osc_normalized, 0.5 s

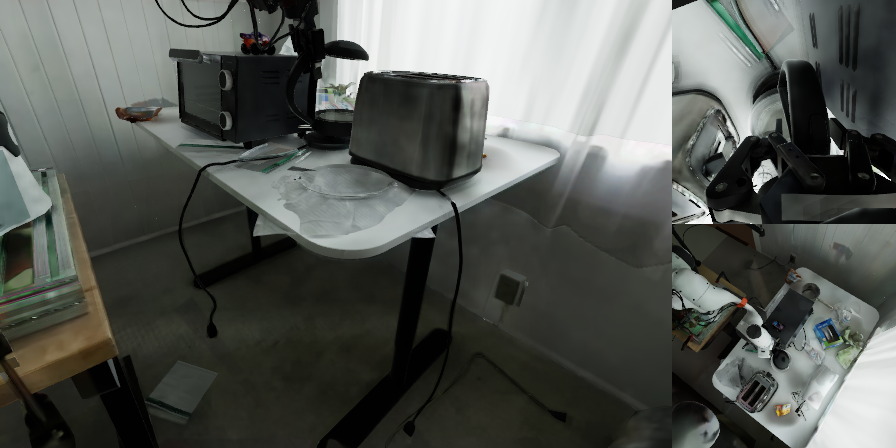R 603 48 173, 23 6 -97, 20 97 11, 60. Camera 115 -648 236, 56 67 -49, 78 -63 2

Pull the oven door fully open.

[-0.089, 0.041, 0.410, -0.005, 0.003, 0.040, -0.37]
